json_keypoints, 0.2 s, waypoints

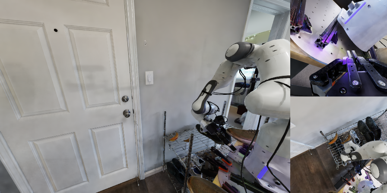R 123 -58 46, -88 31 -35, 1 75 66, 6. Camera 52 611 516, 80 -54 -27, -57 -82 -4
{"arm": {"points": [228.8, -95.6, 87.7, 122.6, -67.7, 37.5, 122.8, -48.4, 54.4]}}

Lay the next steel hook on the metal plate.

{"arm": {"points": [190.4, -94.4, 74.8, 84.4, -66.7, 24.8, 83.9, -51.7, 38.3]}}
